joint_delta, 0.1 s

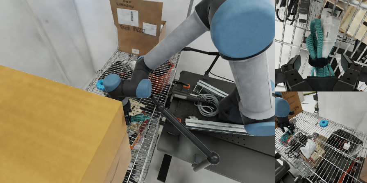R joints -173 -56 107 -130 -92 -10, 518 186 41, -19 -6 -98, 28 -96 0, 73. Camera 325 573 770, 22 -61 -77, -95 -33 -1

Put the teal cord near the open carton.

R501522502481501501496
